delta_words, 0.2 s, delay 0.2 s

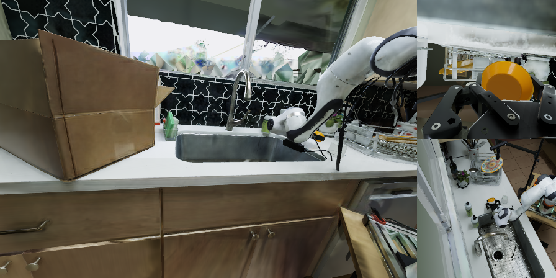R 680 212 820, 96 19 19, -20 7 98, 75. Camera 510, 3 33 94, 100 -10 0

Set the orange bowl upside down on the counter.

R right 9 down 13 away 12 tipaway 3 tipleft 2 close 15
